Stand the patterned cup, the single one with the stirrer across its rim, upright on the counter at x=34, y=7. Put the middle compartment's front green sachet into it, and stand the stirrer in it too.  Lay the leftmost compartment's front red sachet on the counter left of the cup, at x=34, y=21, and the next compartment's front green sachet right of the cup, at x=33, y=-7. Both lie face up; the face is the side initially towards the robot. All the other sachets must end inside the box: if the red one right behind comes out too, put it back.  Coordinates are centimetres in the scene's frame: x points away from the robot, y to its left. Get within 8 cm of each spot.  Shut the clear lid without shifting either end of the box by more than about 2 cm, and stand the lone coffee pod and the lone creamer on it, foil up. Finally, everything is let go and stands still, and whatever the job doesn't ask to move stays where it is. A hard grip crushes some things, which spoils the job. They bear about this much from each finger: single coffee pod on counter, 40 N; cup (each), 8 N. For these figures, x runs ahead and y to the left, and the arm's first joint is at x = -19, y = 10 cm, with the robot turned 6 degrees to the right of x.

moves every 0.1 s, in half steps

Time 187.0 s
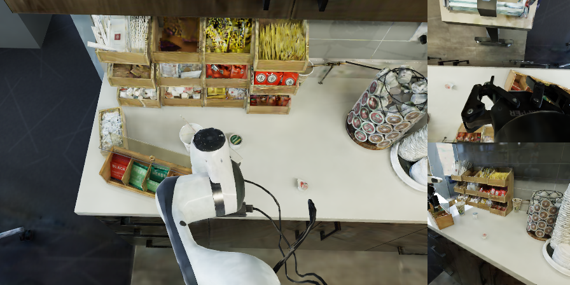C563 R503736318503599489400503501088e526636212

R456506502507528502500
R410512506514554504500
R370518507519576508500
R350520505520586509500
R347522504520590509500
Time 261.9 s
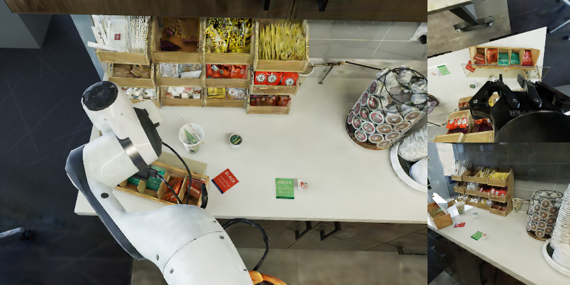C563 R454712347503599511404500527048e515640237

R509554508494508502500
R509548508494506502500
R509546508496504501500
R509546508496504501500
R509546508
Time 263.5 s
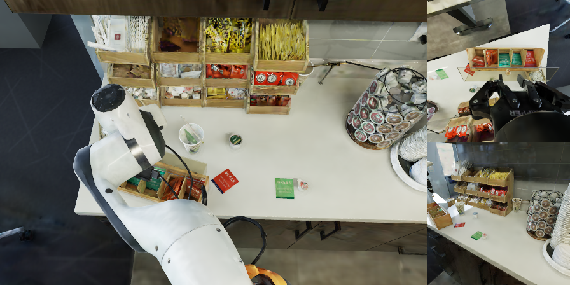C563 R454718348503600508405500530048e514641239

hold
hold
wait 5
R501514502498500501492
R501526502497500500492
R501534504497500500494
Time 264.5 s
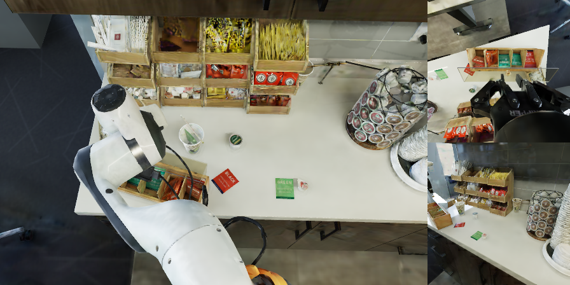C563 R455719348503600508404500530040e514641239

R501532507
R500532513500500500492
R500530516501500502492
R500530516501500502492
R500530516
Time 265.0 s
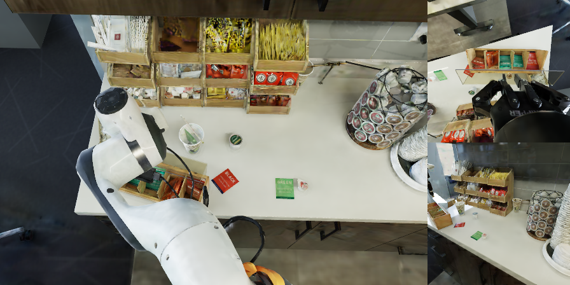C563 R455723348503600506404501529031e514641240

R498530514
R497528515
R498522514503500500468
R498516514503500500468
R500512513501500502470
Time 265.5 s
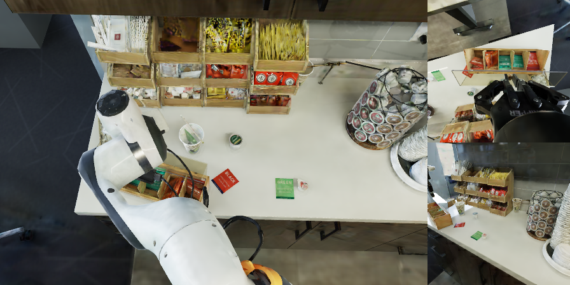C563 R455725348503600506404501529019e513641241

R502512512501500502480
R502512512501500502481
R502512512503500500481
R500512510503500500481
R500512510
R500512510
R500512510
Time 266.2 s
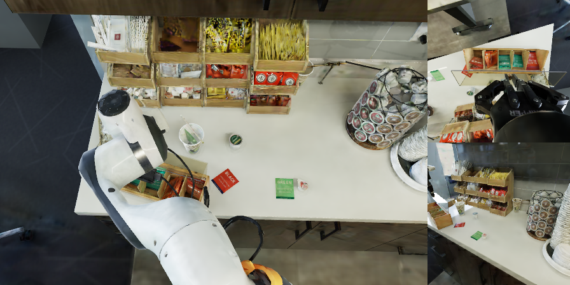C563 R454725349502600507404500529019e513641241

R501512507
R501512502
R501512502
R500512500
R500512500
R500512500
R500512500
R500512500
R500512500
R494524474506502495490
R487534449515502493490
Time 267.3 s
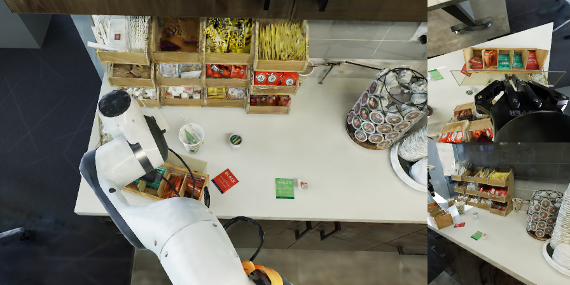C563 R454725350502600510404499529018e514641240

R488534446515502493490
R484552426518502491490
R481566415521502491490
R485562427517502492490
R491574428517504492490
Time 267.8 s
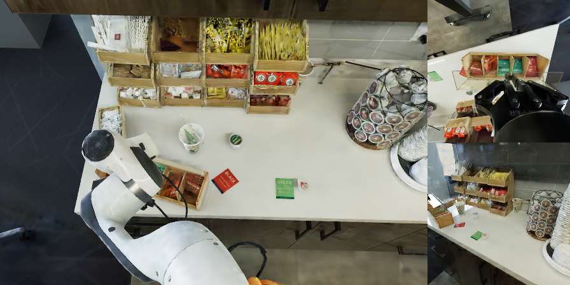C563 R450733340505597522404499528014e518639234

R497574436521504491483
R502548455519504492490
R498542456522504493500
R495538458526504494500
R500500500500500500500
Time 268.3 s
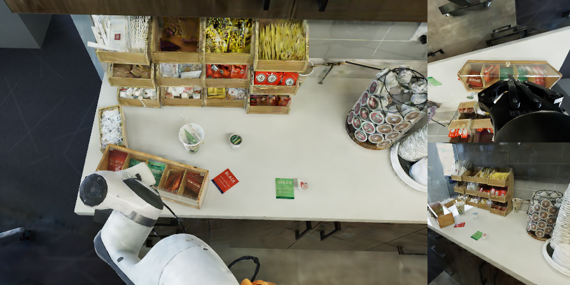C563 R450748333511594532404502528000e517639233

R500500500500500500500
R500482513
R499480511
R495482507
R495480507
R495480507
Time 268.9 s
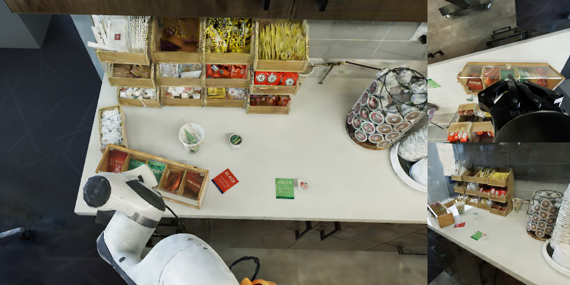C563 R450749333510595531404501528000e517639233

R492498506518500493514
R488516504534500491513
R483538498544502488524
R480556488548502490514
R480560485545502492524
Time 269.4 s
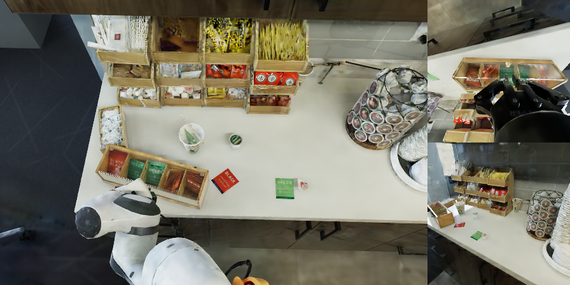C563 R449754334516584551404502527023e514639234

R483556491543502493518
R488544502533502497510
R492534509523504500506
R494514512513504500500
R495506517508504501500
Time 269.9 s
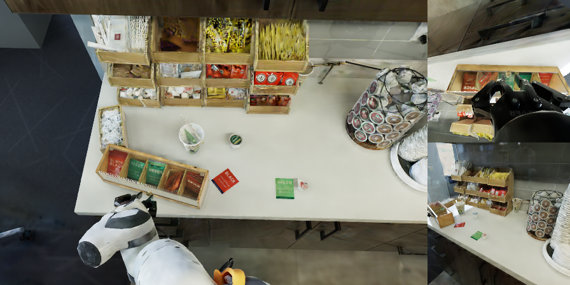C563 R448764333519576563404502527035e508642237

R495502519508502501500
R496502524507502502500
R498502520507502502500
R497502522507502502500
R497504522505502503500
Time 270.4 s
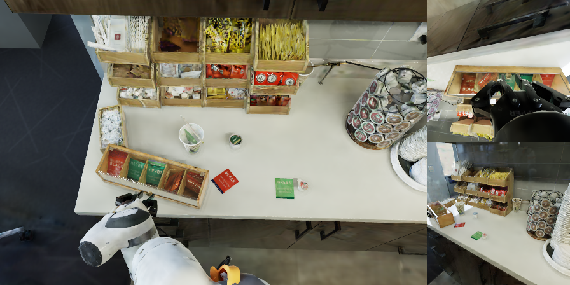C563 R449766335520575563404502528036e506642238

R496506524505502503500
R496506524505502503500
R496502521505500503500
R494498518
R494494515
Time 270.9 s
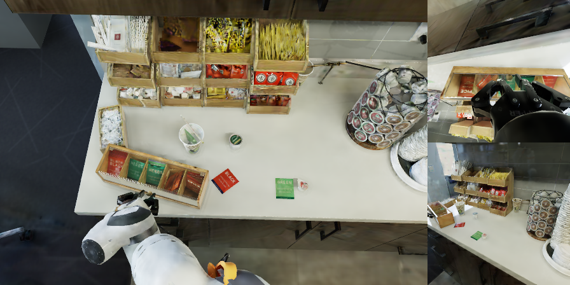C563 R449768336520575564404502528036e505643240

R493492513505502503500
R493490513505502503464
R494490512505502503464
R496492511504502502466
R498496507503500500476
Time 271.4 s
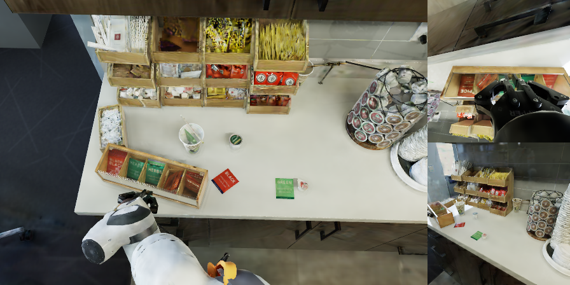C563 R449768337519574564404501528019e505643240

R497496505503500500480
R497496505501500502480
R497496505501500502480
R498496504
R498496504
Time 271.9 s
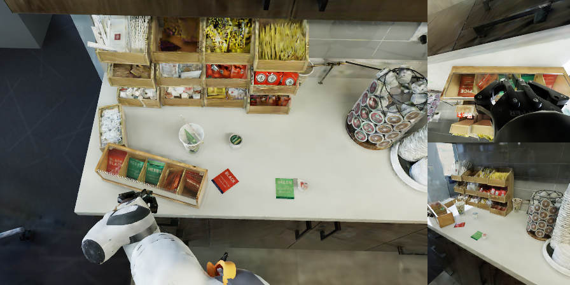C563 R448768337519574565404500528019e505643240

R500496503
R498496501
R498496501
R498496501
R500496500
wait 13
R503498495
R507498492
R510498487
R513498484500502500490
R515500480
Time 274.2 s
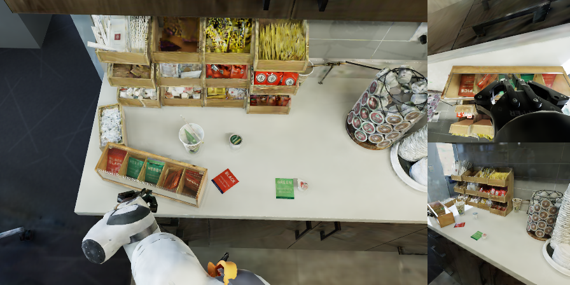C563 R448767338518573565404499528019e505643240

R520500477
R523502474
R523504471499504498490
R523506474
R520506477
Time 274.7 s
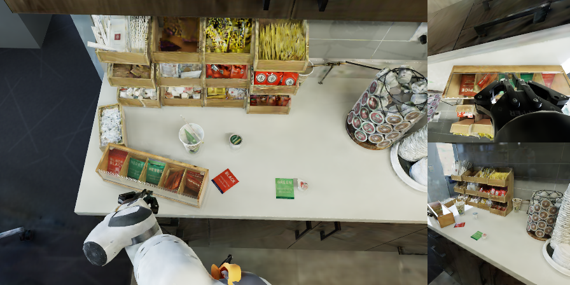C563 R449766337518573566404499527019e507643239

R518508478
R518508481
R516510482
R516510482
R516510482
R513510484
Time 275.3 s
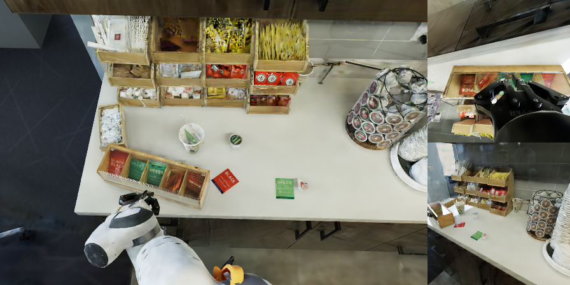C563 R450766335518574565404499528019e507642238

R510508487
R507508492
R502506496
R500504500
hold
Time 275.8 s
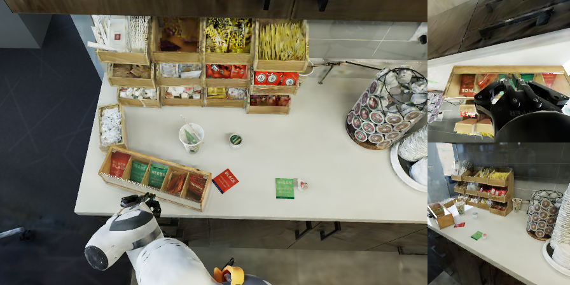C563 R451767334519573565404499529019e508642238

hold
R498504501499500498518
R498504501499500498518
R498504501499500498518
R496502501500500500512
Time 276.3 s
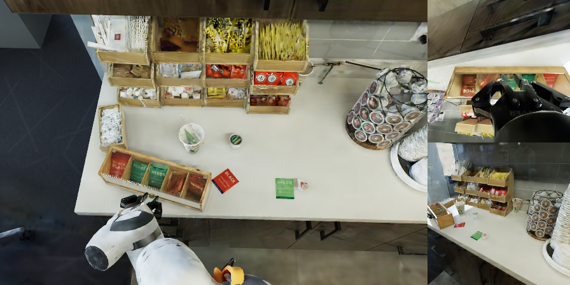C563 R452767334520574565405500530035e508642238

R493498503
R492498506
R494498505
R494498505
R494498505
R494500505
R495500504
